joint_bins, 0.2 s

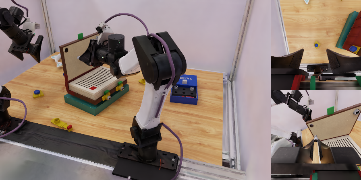R joints 45 72 34 41 -25 19, 226 28 243, 35 94 3, 90 -33 -30, 16. L joints 7 62 60 -52 4 6, 257 327 186, 58 -1 -82, -1 -100 0, 89. Camera -556 -440 623, 81 26 -52, 30 -95 0

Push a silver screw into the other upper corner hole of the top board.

134 134 129 139 132 128 0 128 128 128 128 128 128 255
